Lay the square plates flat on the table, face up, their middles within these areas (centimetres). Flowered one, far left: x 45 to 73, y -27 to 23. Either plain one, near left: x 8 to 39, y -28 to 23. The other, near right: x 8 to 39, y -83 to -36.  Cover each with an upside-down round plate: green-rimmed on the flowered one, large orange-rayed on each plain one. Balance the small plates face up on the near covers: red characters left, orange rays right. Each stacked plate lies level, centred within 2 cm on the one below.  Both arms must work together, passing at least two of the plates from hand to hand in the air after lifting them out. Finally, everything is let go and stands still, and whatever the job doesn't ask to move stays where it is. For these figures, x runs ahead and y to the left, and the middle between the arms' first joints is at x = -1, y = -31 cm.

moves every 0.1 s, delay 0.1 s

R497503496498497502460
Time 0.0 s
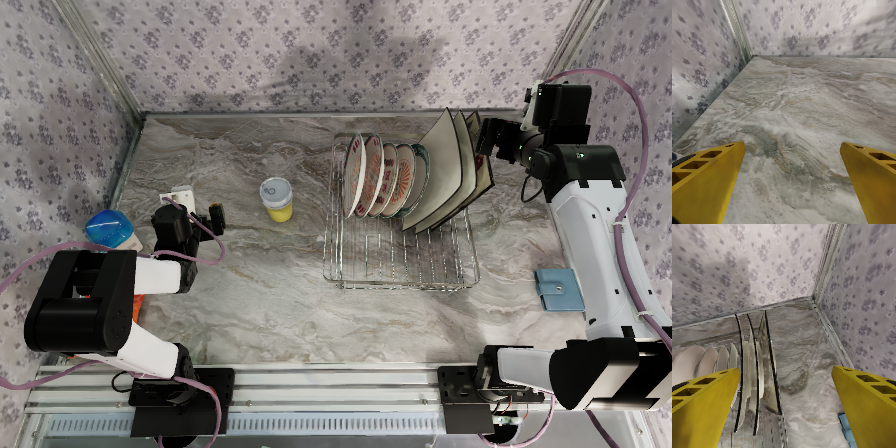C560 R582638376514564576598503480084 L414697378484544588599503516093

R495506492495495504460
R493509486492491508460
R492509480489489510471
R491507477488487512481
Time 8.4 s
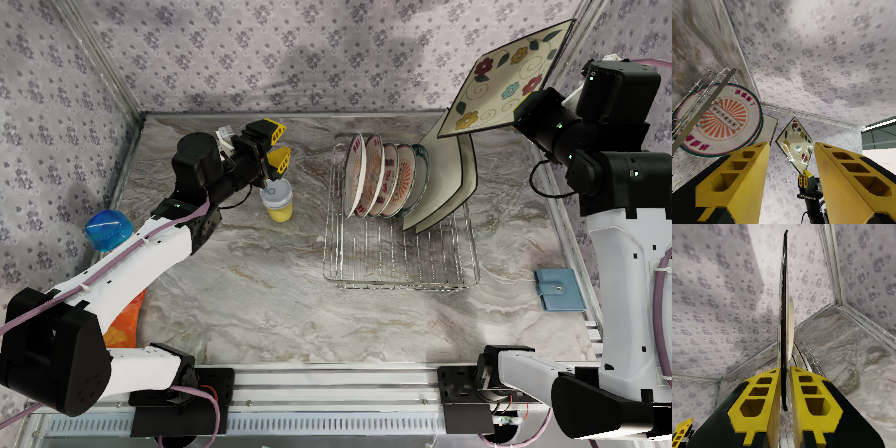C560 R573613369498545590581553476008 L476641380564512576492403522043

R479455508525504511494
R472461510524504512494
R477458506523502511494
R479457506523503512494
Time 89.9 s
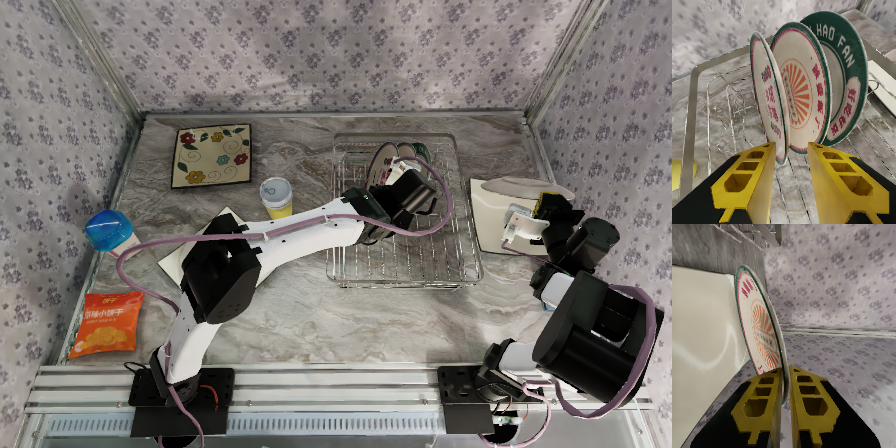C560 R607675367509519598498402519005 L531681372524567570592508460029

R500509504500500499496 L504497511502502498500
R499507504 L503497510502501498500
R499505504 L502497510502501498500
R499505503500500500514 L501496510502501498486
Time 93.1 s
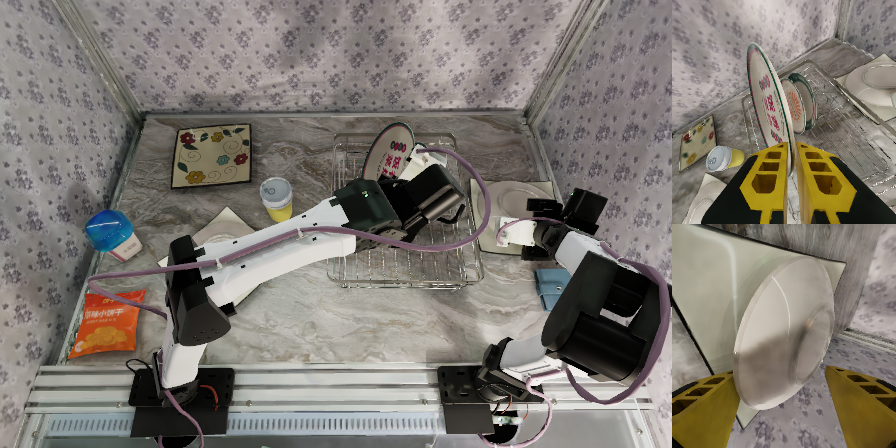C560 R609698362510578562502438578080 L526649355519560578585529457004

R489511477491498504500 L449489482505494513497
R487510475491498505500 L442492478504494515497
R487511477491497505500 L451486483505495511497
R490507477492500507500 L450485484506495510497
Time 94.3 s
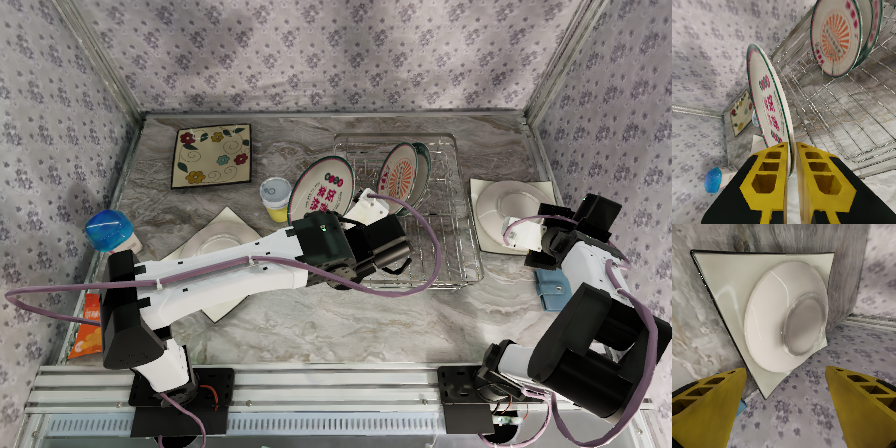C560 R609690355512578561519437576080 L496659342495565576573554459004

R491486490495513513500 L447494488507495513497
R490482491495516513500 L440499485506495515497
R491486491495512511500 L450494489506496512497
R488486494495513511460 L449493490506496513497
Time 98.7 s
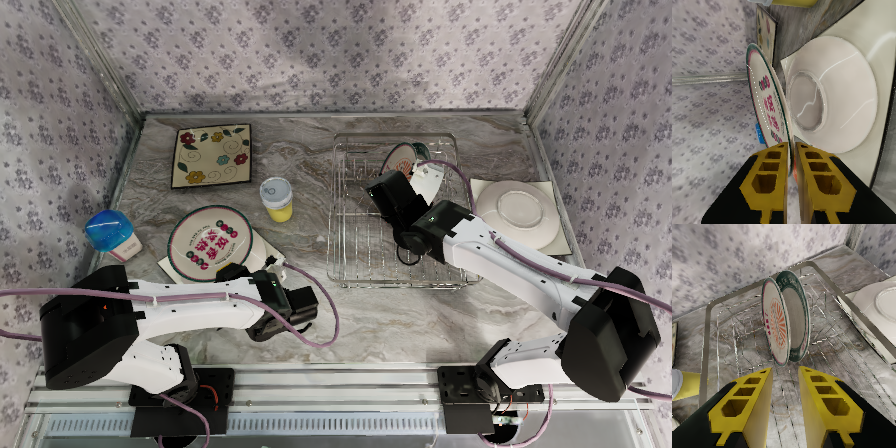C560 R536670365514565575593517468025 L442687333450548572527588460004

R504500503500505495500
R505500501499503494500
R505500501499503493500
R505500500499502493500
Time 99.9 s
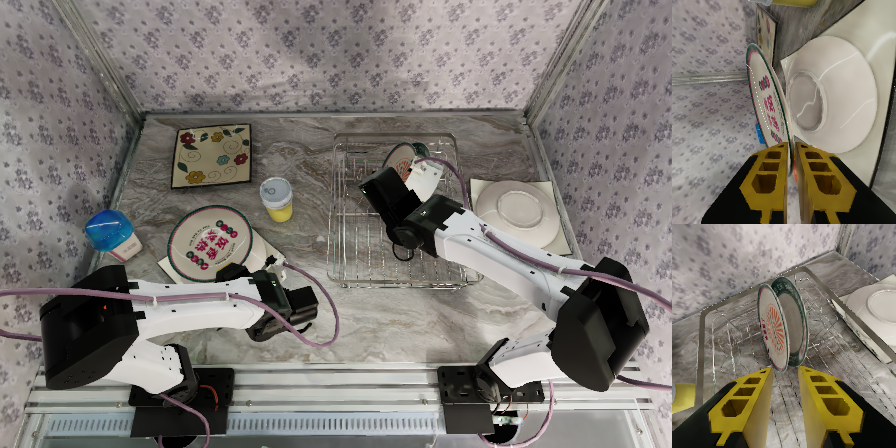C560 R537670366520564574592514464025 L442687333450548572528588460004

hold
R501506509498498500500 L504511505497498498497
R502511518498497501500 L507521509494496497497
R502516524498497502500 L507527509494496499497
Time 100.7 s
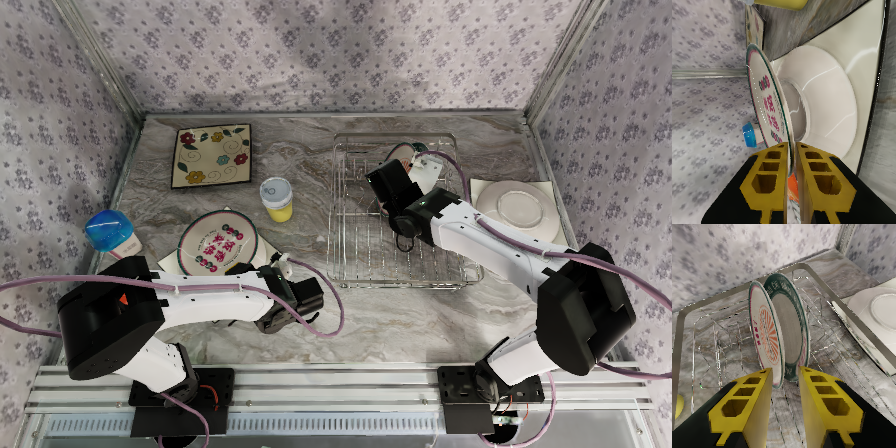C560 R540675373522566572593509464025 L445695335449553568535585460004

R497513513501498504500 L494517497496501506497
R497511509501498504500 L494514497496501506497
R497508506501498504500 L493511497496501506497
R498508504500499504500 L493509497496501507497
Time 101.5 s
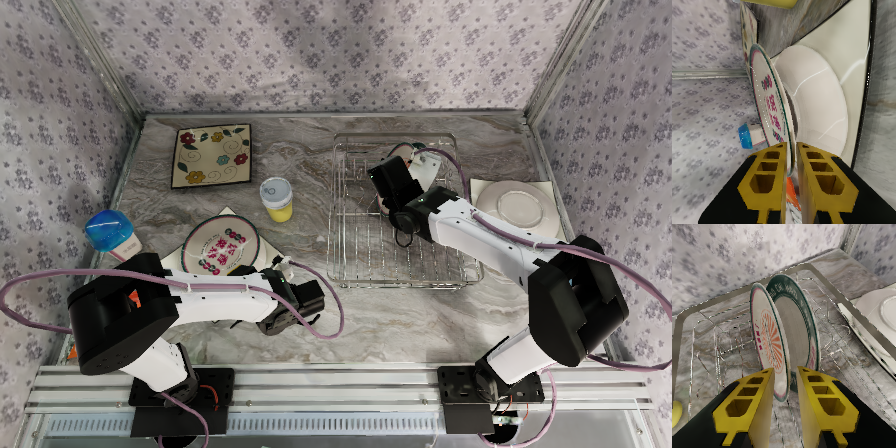C560 R540677376520566573593510465016 L444698335448553567533585458017

R497505501500499502484 L497495485497498505500
R497503501 L506486477498498504500
R497502501 L515480471498499503500
R498499500500499501500 L524472478498500496500
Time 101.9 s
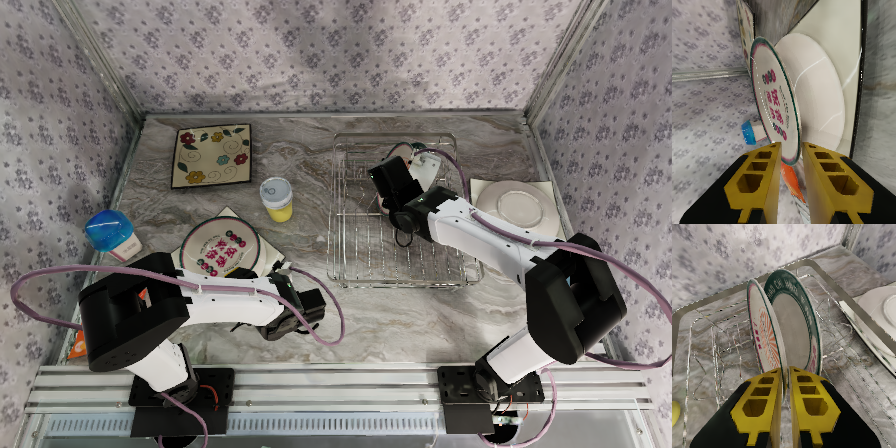C560 R540678376521566572593510465005 L448695330448552568529585457018

R500496499500500499496 L524468485498501491500
R500495499499499498496 L515473490497500491500
R500489498499499497496 L519473495498500487500
R501484498499499496496 L526474499498501485500
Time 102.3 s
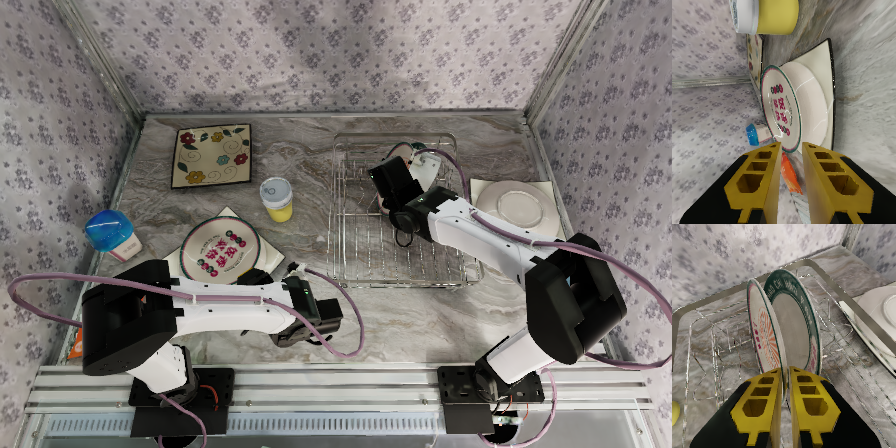C560 R541678376521566572593510465005 L455688329455556569537583457018

R501481498499499495496 L531476501499502484500
R504474498499499495496 L535476503499503484500
R506469499499500496496 L537478505499504483500
R507466499 L539479506499504482500
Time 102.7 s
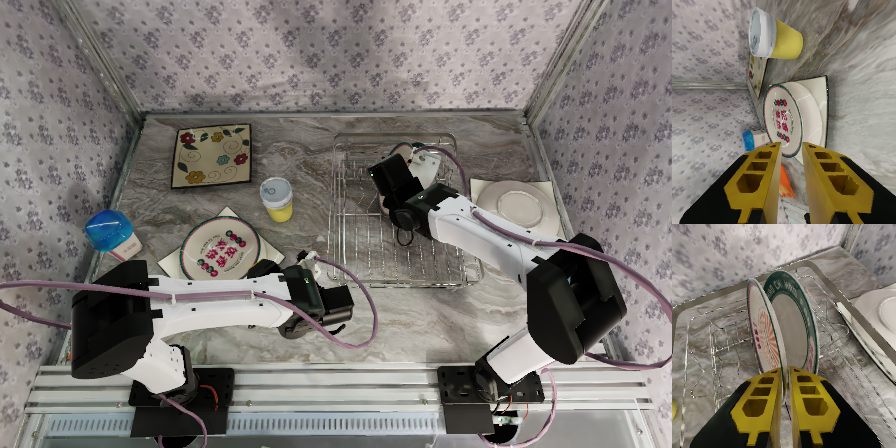C560 R541676375522568570594505466005 L464682332463560571545578457018

R511459500 L543480508500504480512
R516453500 L546481509501503479512
R520449499503500500496 L547482510501503479507
R520442499505501501496 L549484511501503480500
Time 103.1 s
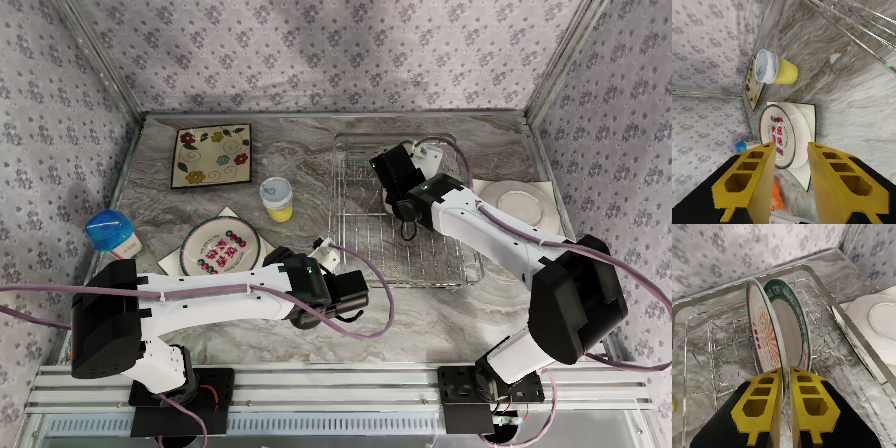C560 R543672375522570568594503467005 L475676335475563573556571458029

R520439497505501500496 L551488512501503480500
R518442497504501500496 L550492512500503482500
R513442497504501501496 L551492512500502481500
R509442497505501502496 L553491513501502480500
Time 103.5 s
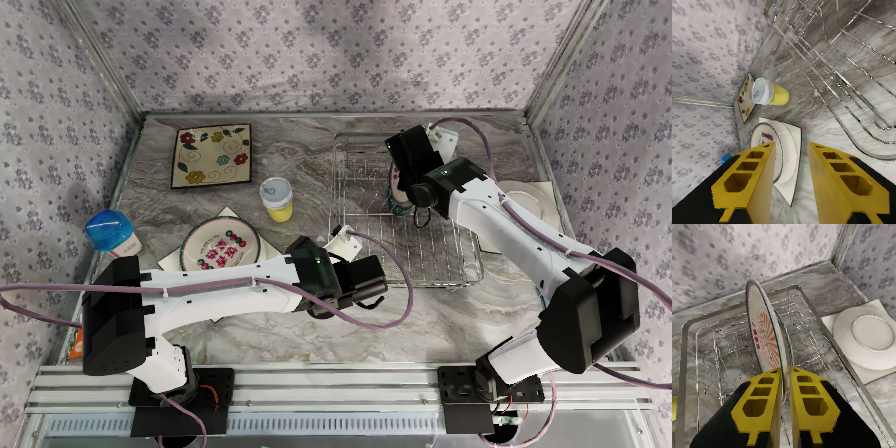C560 R547661376523570568594503466005 L487673338485565575564564458029

R506443496506500503496 L552491513501502480500
R507442499508501508496 L554492513501503480500
R510441501510502512496 L556492514501503480500
R512441502512503515496 L554492513501503480500
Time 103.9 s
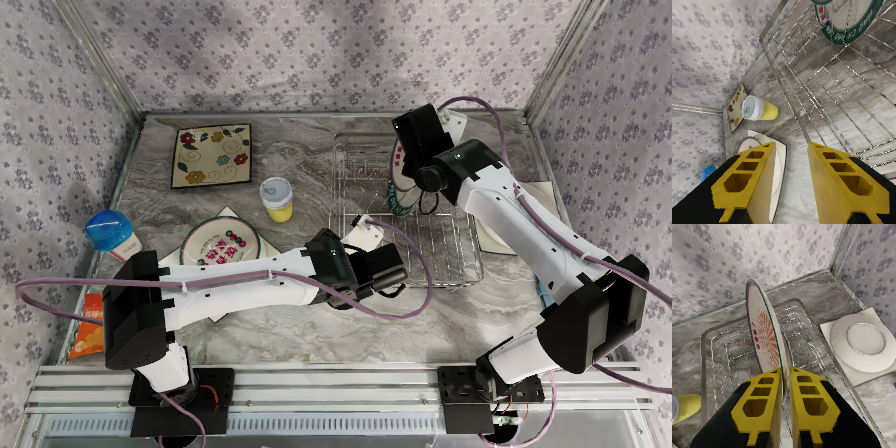C560 R548650378519569570593509466005 L501672342496564577573554458029

R514442503514504517496 L556492514501503480500
R516444504515505519496 L557492514501504480500
R515447505515505520496 L555492514501504480500
R517449508517506521496 L556492515501504480500
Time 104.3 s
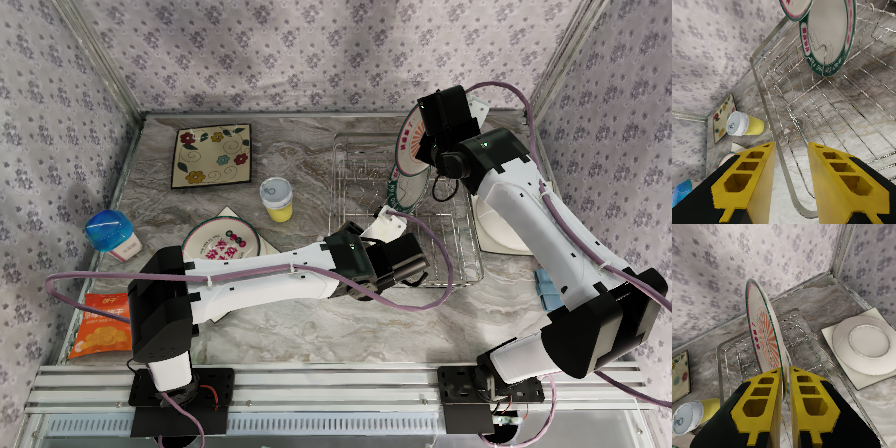C560 R554644379515568572590520462005 L512672345504563578578547458029

R518449510519506523496 L557492516501504479500
R517449511520506522496 L556491517502504480500
R521454511521507522496 L556493519502504480500
R524462510520507522496 L557494521502504480500
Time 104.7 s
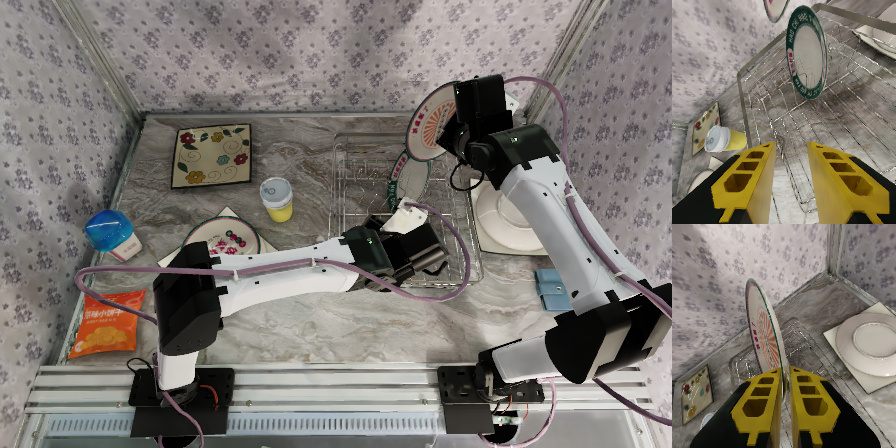C560 R562640382511564576583537457005 L524672350512561578582538458029

R523468508518506520496 L553493521501504481500
R527473506518507520496 L549495522501504482500
R528475504519507520496 L545497522501504483500
R526474503519506519496 L540496520501504484500
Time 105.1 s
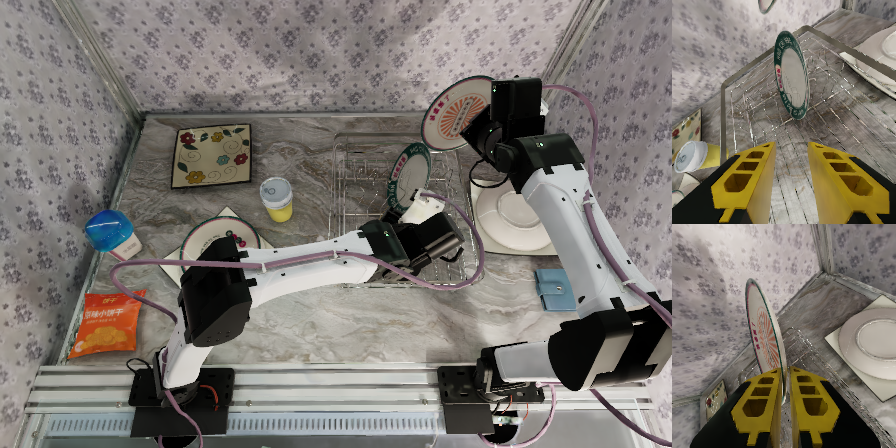C560 R573643383509561578571551452005 L535674356518559579586530458029

R527475501519506518496 L535497518500503486500
R526475500520505517496 L531496516500503487500
R528478497519505516496 L529496515500503488500
R528481495519506515496 L524495510500503489500
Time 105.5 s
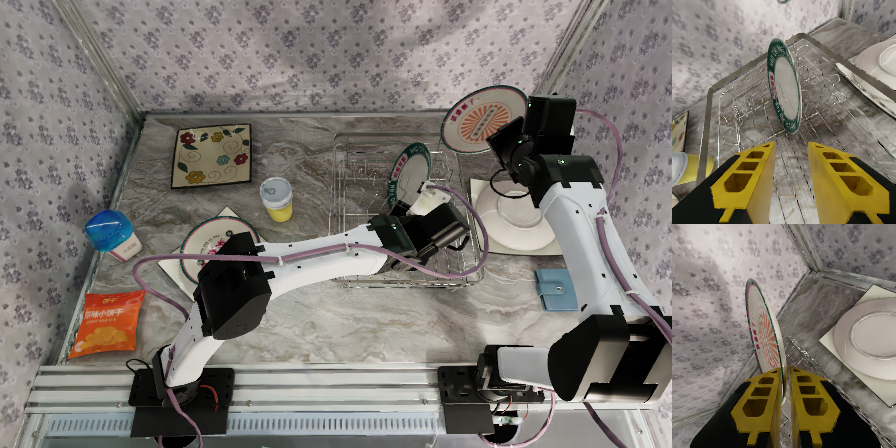C560 R586649381509559580557563447005 L539677361520558579587526459029

R527482494519506514496 L521494506501503491500
R525483493519505514496 L519492503501503491500
R514475497518502510496 L519491502501504491500
R513475497519502509496 L519491502501504491500
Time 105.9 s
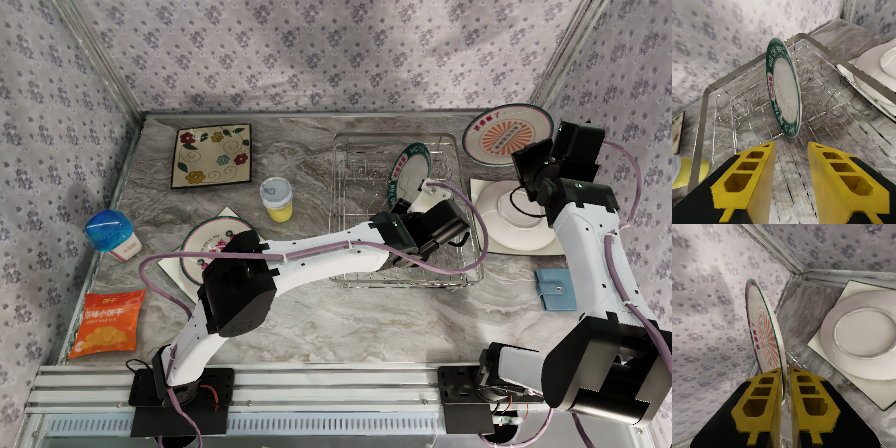C560 R597657376511558581542571443005 L540678362520558579588525459029

R514479495519502509496 L519491502501504492500
R519486491519504510496 L516492502501503493500
R523491489518506510496 L512494501500502495500
R520492490518505510496 L507497500500501497500
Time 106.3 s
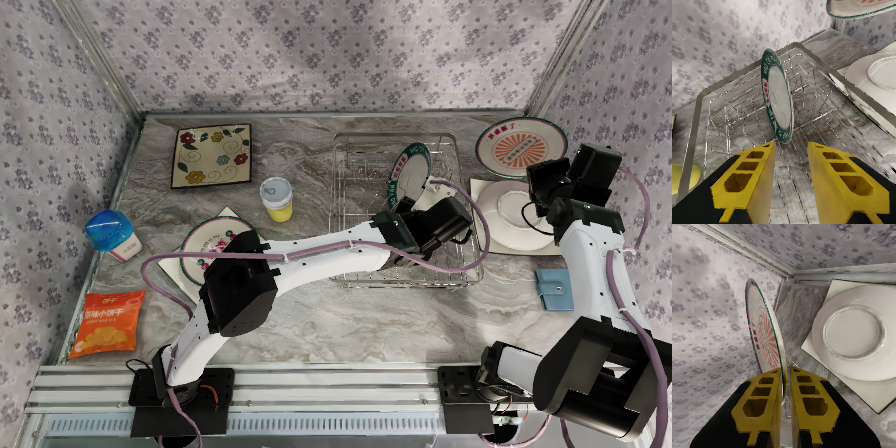C560 R604664370511556582529577443005 L543676363526556578588520457029

R516491491519503509496 L503499500
R514491492519502508496
R512493493519502508496
R510495494518502507496
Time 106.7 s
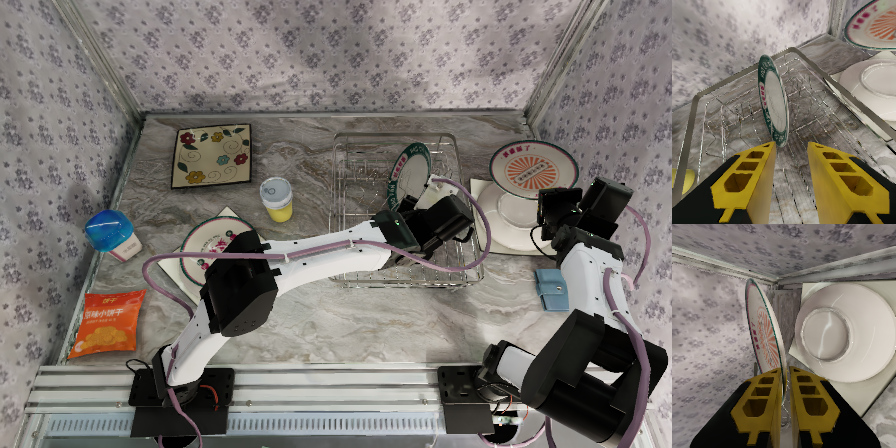C560 R611676363511555583514582444005 L544675363527556578588519456029

R506497497517501507496
R502496500516499505496
R500494504515498504496
R500492506513498503496
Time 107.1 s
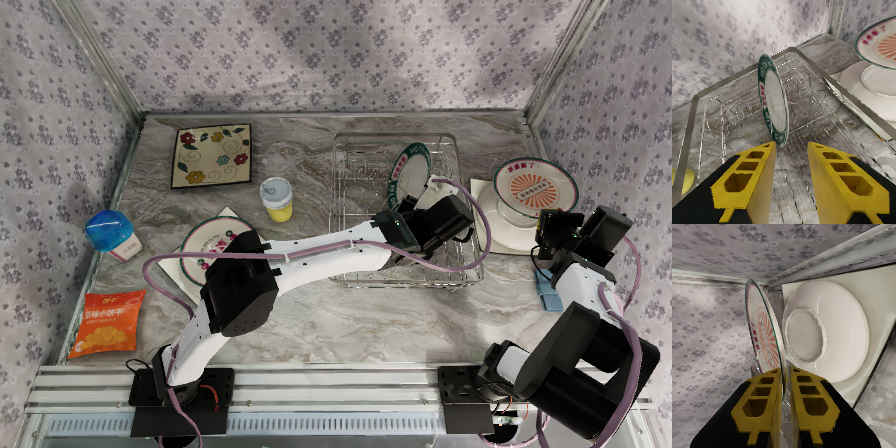C560 R612685358510552585503585448005 L544676363527556578588519456029

R500490507511498502496
R499488507510497500496
R499487507510497500496
R499488507509497500496
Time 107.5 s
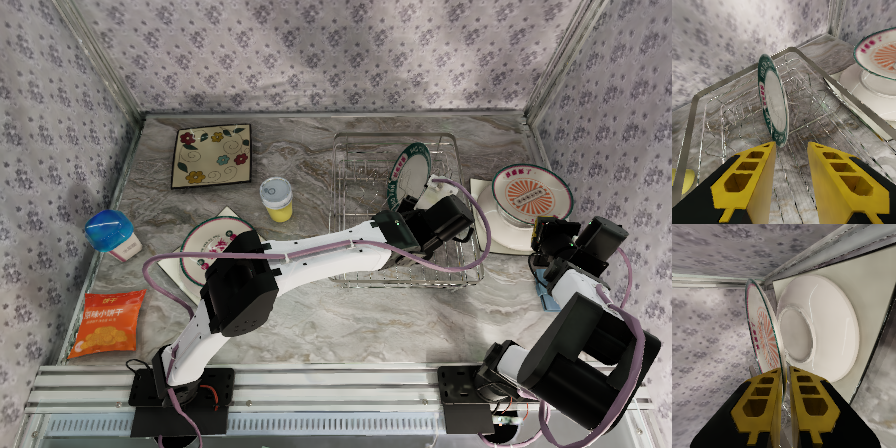C560 R611689357508551586500586449005 L544676363527556578588519456029

R499488507508498500496
R499488507508498499496
R499488506508498499496
R499489506507498499496
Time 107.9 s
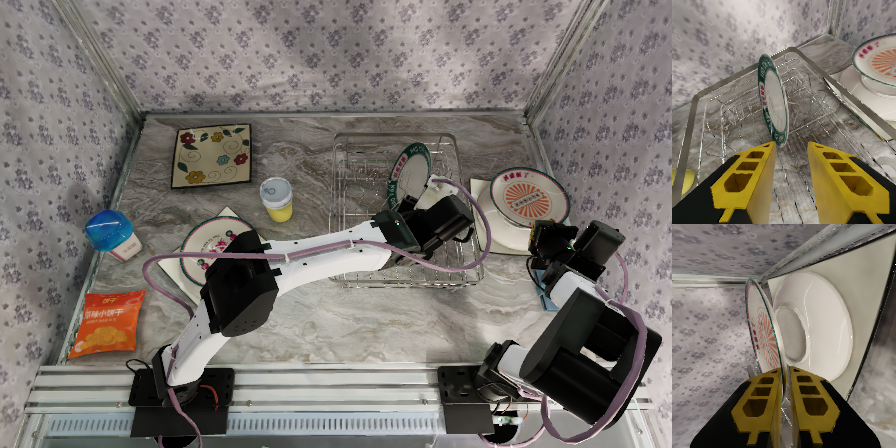C560 R611691356508551585498586449005 L544676363527556578588519456029

R499486507507498499496
R500483508508498499496
R500482509508498498496
R500482508508498498496
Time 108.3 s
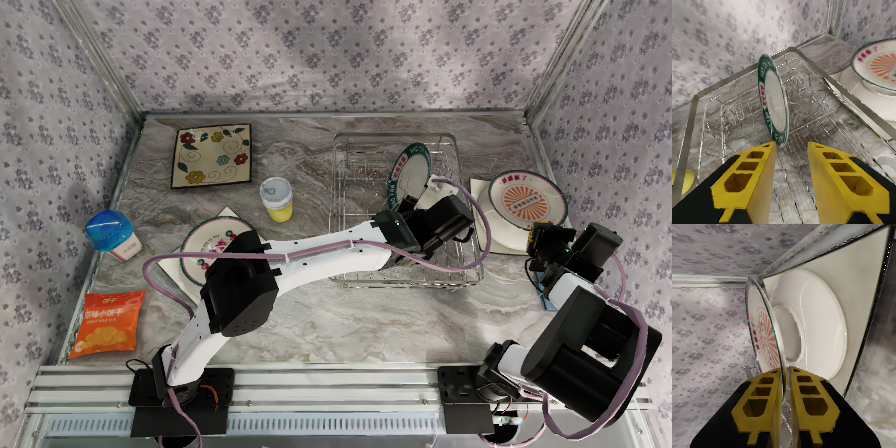C560 R611692356508552585497586448005 L544676363527556578588519456029

R500483508508497498496
R500483508508497499496
R500484507507498499496
R501488505505499499496
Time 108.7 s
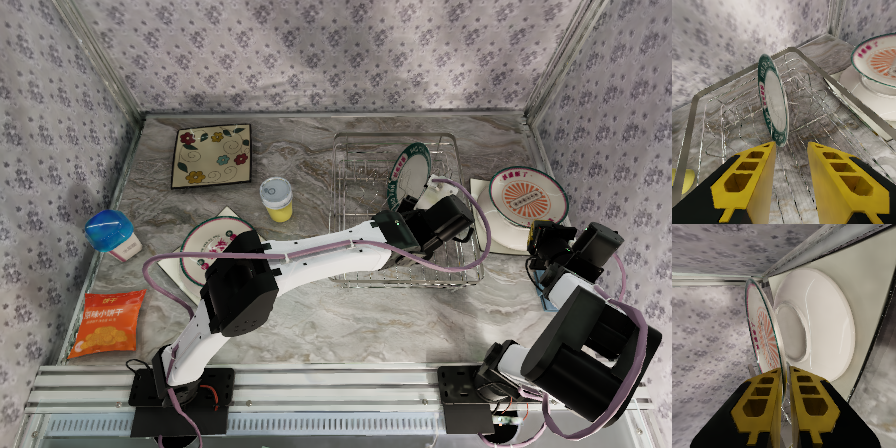C560 R611690357506548587498588452005 L544676363527556578588519456029

R501491504503499499496
R501494502
R501495501
R502496501
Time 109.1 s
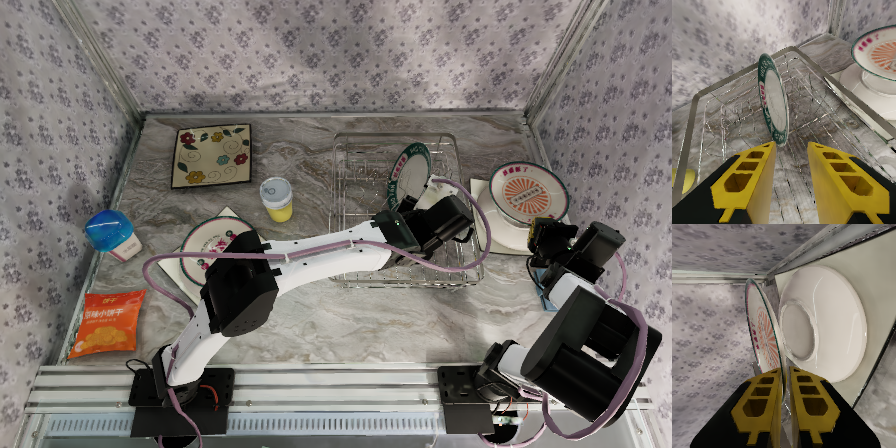C560 R610689358505546588498589454005 L544676363527556578588519456029

R502496501
R502496501
R501496501
R501496502
R501496501
R501496501
R501496501
R501497501
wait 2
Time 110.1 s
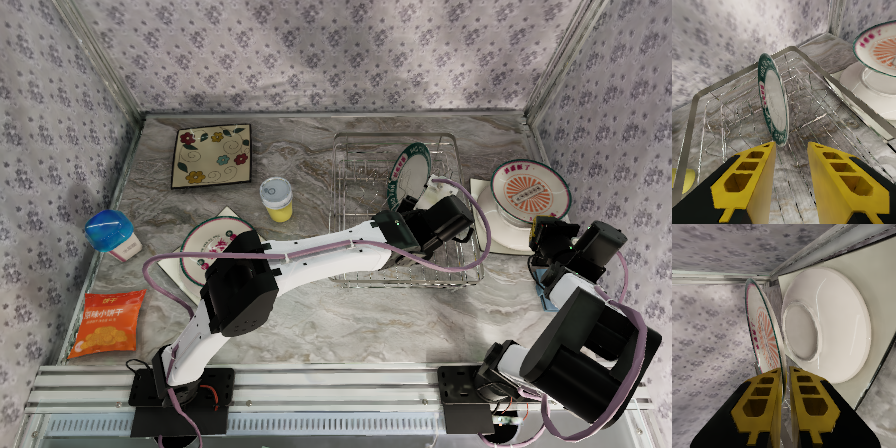C560 R611688358506545589499589455005 L544676363527556578588519456029

hold
R500502500
R500502500
R500502499
R499502499
R499502499
R500502499
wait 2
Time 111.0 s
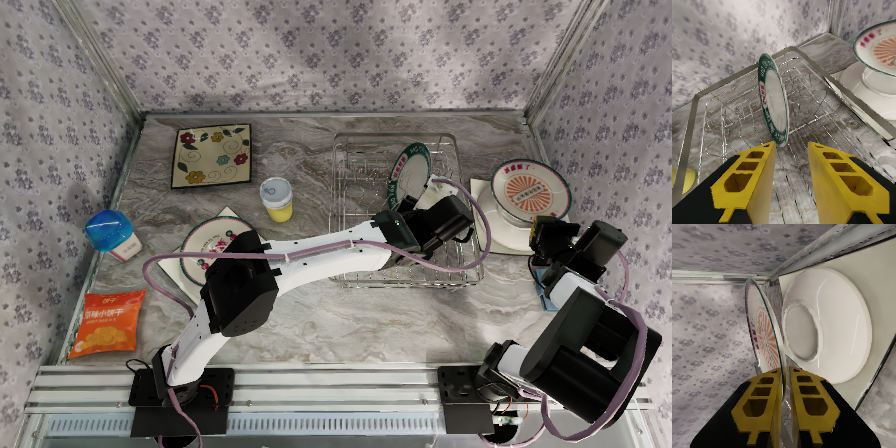C560 R611688358506546589499589454005 L544676363527556578588519456029

hold
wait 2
R503507497499501498496 L502504509
R507514495498502496496 L504508518498499500500
R507521495498502497496 L506512525
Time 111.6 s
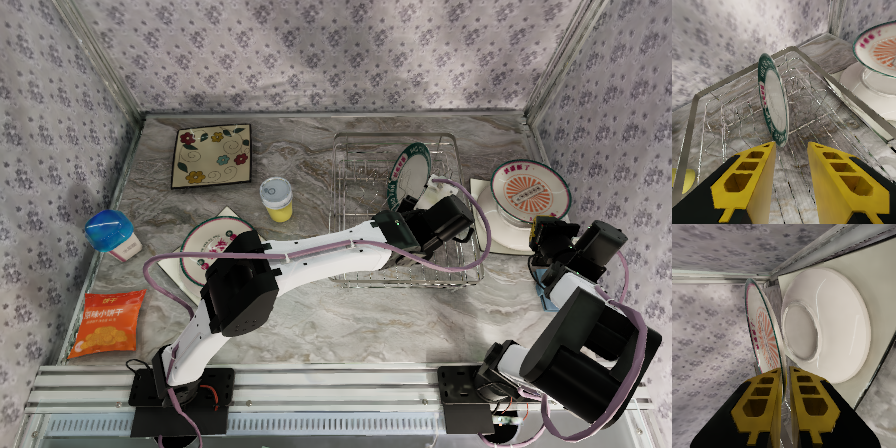C560 R611688358506546589500589454005 L545676364527556578588519457029

R505528496499502498496 L505516528
R502532496498502500496 L503518523
R499531494 L505516517498503501500
R500523495 L506512511499504501500
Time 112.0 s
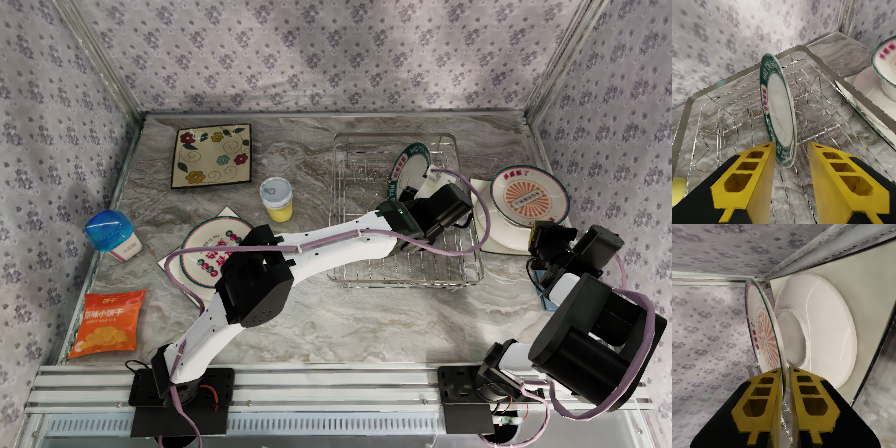C560 R612695358507548588500588452005 L545682373523557579589520460029

R500518495500501499496 L507508508499504499500
R499514495 L508503506500503498500
R499513494499502500496 L508499505500503497500
R498513494 L507497505500503497500
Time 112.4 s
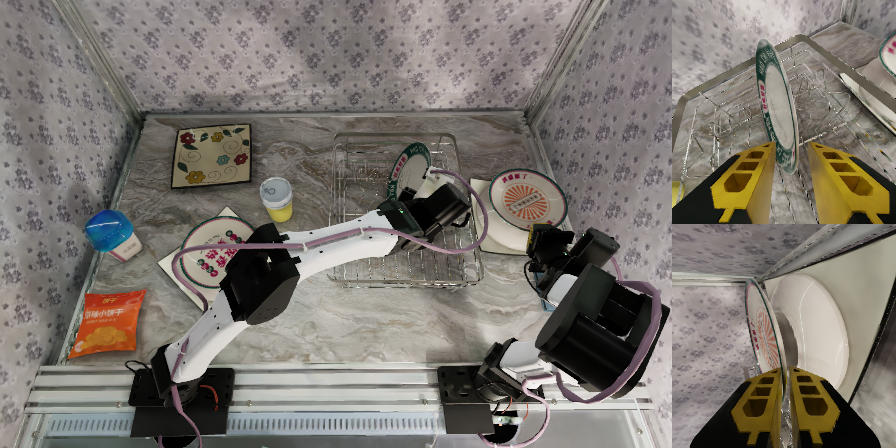C560 R613696358507547588501588453005 L545684373522558578589521459029

R497514493 L507497504500503497500
R497514493498501501514 L506497505500502497486
R497514493497501501514 L505497505500502497486
R494512486496500502512 L504498504500502497476
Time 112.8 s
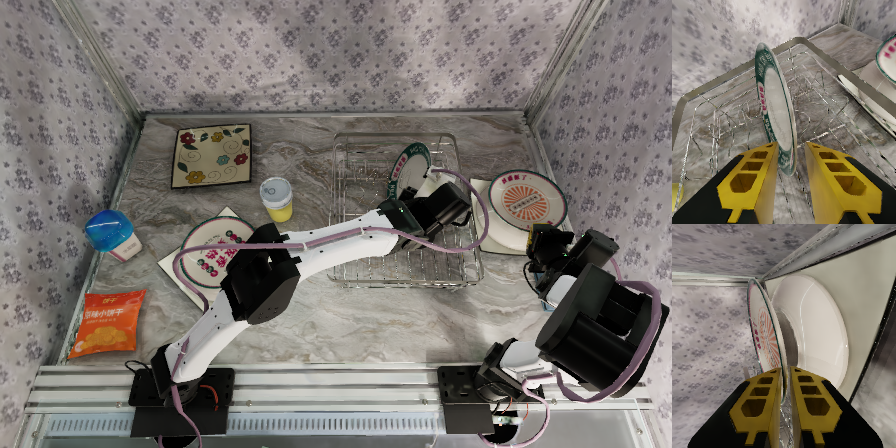C560 R612697357507547588501588453017 L546683374524557578589520458011

R491511479494499504500 L502500503500502498484
R489503468494499505500 L501501501
R486495460494498506500
R483486462494497507500 L499497501500500499500
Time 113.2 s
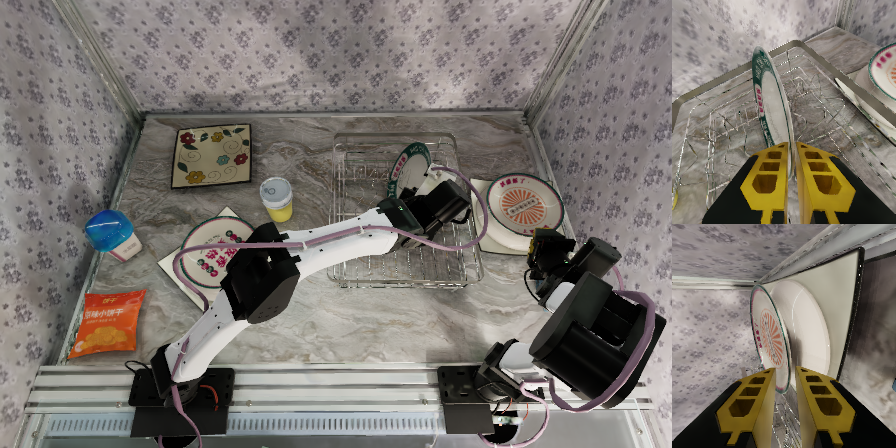C560 R614692350512545588502589454018 L547683374525558578589519457004

R480484467492496509500 L499493501500500498500
R478489475491495511500 L499491500
R483481480492495510500 L498486500500500497497
R487472483495496508500 L498481500500500496497
